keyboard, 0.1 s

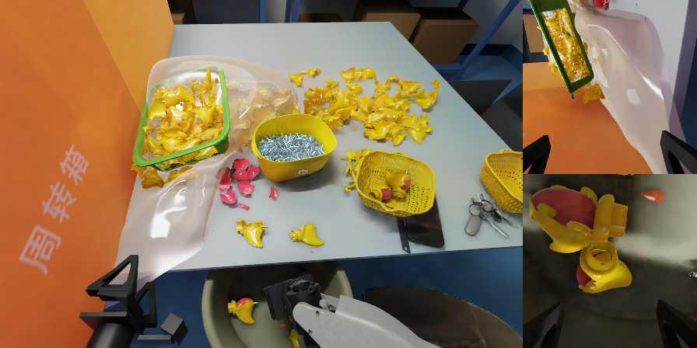R 78 658 96, -3 97 24, -95 4 -30, 73. L -215 458 93, 0 32 95, 1 95 -32, 89. Camera 537, 1 82 58, 100 -1 0

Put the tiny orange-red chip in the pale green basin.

R> d1 f8 w1
